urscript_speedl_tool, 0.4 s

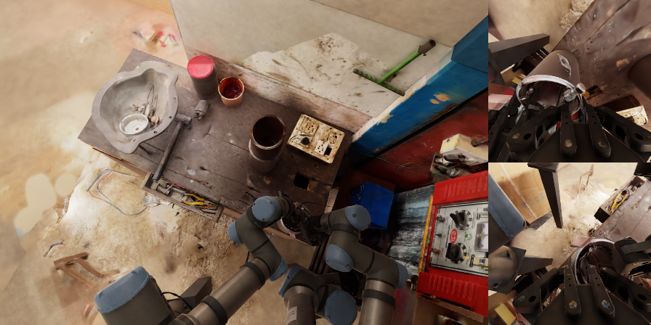R 214 1104 17, -42 90 -12, -39 -6 92, 25. L 192 1103 113, 42 90 12, -39 6 92, 25. Camera 1248, 0 97 26, 100 0 0

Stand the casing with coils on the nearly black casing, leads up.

speedl(in_tool([-0.004, 0.020, -0.001, 0.03, 0.00, -0.06]), a=5) # right
rq_move(255) # right
speedl(in_tool([0.001, 0.022, -0.004, -0.03, -0.01, -0.07]), a=5) # left
rq_move(255) # left
